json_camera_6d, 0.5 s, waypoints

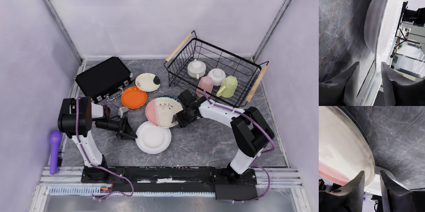R 84 93 991, -24 36 90, 47 86 -22, 25. L -128 157 988, 93 25 28, 36 -44 -82, 31. Camera 969, -3 -49 -87
{"right": {"position": [0.084, 0.093, 0.991], "rotation": [0.851, -0.372, 0.370, 0.468, 0.857, -0.216], "gripper": 0.025}, "left": {"position": [-0.128, 0.157, 0.988], "rotation": [0.083, -0.864, 0.497, 0.364, -0.438, -0.822], "gripper": 0.031}}

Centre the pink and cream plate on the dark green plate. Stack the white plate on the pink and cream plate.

{"right": {"position": [0.084, 0.093, 0.991], "rotation": [0.851, -0.372, 0.370, 0.468, 0.857, -0.215], "gripper": 0.024}, "left": {"position": [-0.114, 0.154, 0.991], "rotation": [0.052, -0.865, 0.498, 0.343, -0.453, -0.823], "gripper": 0.030}}
